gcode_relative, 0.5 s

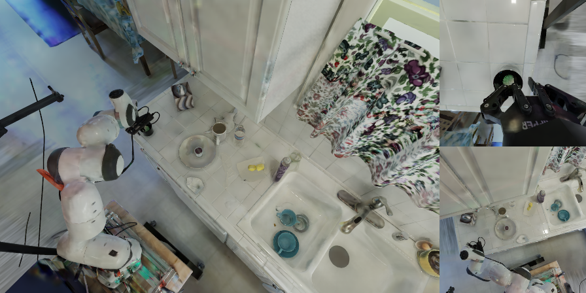R 510 408 261, 3 -1 -100, -100 6 -3, 34. Camera 240 -392 1438, 36 28 -89, 61 -79 0

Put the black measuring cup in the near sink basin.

G91 G1 X0.0 Y-0.4 Z-0.2 A0.1 B-0.3 C0.0 S0.0
